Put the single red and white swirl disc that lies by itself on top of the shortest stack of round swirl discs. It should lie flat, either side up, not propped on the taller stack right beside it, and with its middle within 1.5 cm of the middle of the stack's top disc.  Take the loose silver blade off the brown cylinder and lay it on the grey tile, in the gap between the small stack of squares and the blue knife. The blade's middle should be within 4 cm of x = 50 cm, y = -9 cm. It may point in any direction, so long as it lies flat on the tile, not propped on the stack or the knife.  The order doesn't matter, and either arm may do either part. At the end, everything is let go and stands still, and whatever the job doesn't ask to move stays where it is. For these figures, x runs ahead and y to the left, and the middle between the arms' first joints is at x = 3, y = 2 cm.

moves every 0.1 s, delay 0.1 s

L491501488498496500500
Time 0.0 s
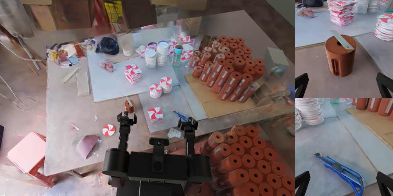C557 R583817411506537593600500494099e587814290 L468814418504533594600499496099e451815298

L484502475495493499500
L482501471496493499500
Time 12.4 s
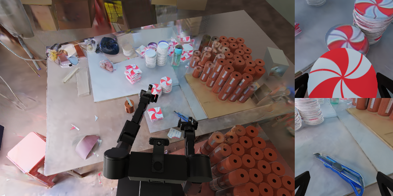C557 R583817411506537593600500494099e587814290 L512810463526561575594500467097e462797360

L501496500
L501497500
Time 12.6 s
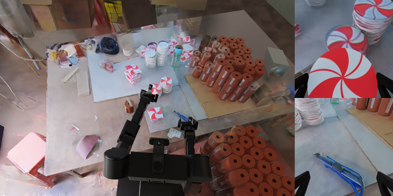C557 R583817411506537593600500494099e587814290 L512809463526561575594500467097e462796360

L500497500
hold
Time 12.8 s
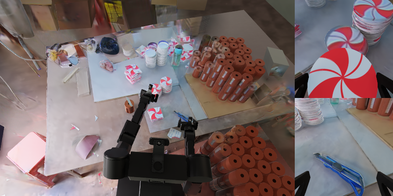C557 R583817411506537593600500494099e587814290 L513809463526561575594500467097e462796360

hold
hold
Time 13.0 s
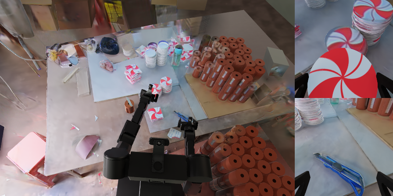C557 R583817411506537593600500494099e587814290 L513809463527560575594500467097e462796360

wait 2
L505498514
L510497528
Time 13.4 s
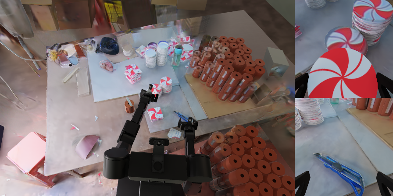C557 R583817411506537593600500494099e587814290 L513808464527559576594500467097e463795362

L512499529
L518505527
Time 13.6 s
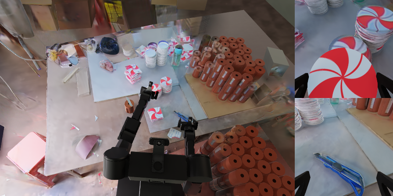C557 R583817411506537593600500494099e587814290 L514804472526558577595501467097e465791367

L519511527497500500490
L512515517496499501490
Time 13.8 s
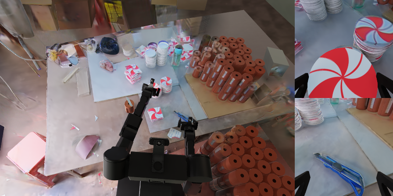C557 R583817411506537593600500494099e587814290 L517805477526558577594501467097e467786371

L510514513496500500490
L511517514e508478517
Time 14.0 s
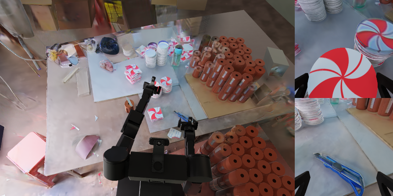C557 R583817411506537593600500494099e587814290 L518804480526557578594501467097e469781375

L509520509496500500490e506481514
L506518505497500503490
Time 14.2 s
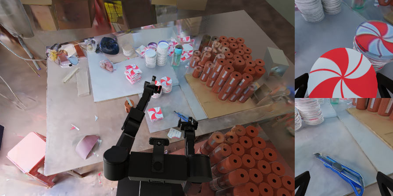C557 R583817411506537593600500494099e587814290 L519807483526559577594500467097e470778377

L507519502
L507519500497500501490
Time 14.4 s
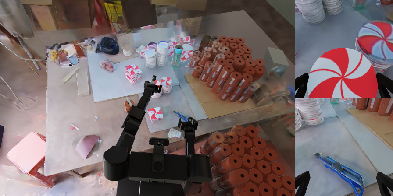C557 R583817411506537593600500494099e587814290 L519809485526558577595501468097e471776379

L507516497
L508514497
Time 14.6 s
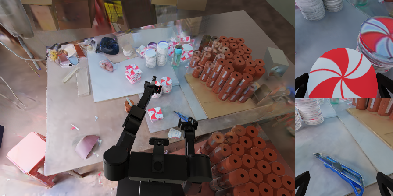C557 R583817411506537593600500494099e587814290 L519811485525559577595501468097e472775379

L507514497
L508512496
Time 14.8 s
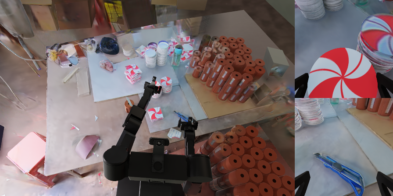C557 R583817411506537593600500494099e587814290 L519813485525559577595501468097e472775380

L508511497
L508511497
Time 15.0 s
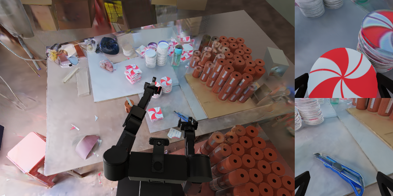C557 R583817411506537593600500494099e587814290 L519814485525559577595501468097e472774380

L508513496
L507510496e502496503
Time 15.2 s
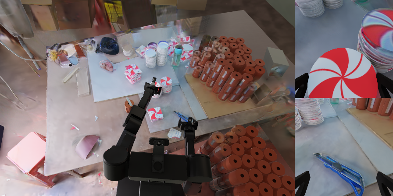C557 R583817411506537593600500494099e587814290 L519816485525559577595501468097e473774380

L508507496e502496503
L503503499
